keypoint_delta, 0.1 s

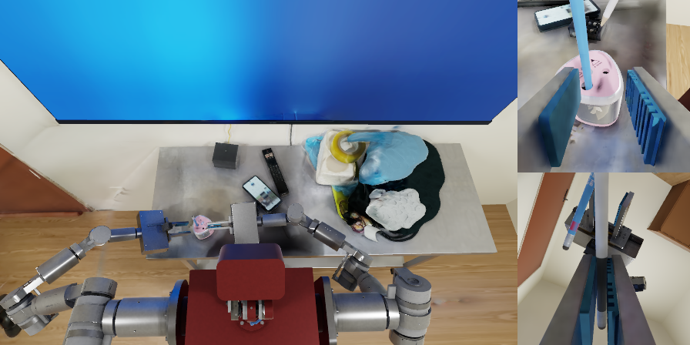R -156 1128 339, -99 11 -6, 10 44 -89, 6. L -260 1186 346, 82 51 25, 28 1 -96, 29. Camera 1311, 1 90 44, 100 -1 0

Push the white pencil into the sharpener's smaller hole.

R468503495504489536494471542 L500500500501500496499500504
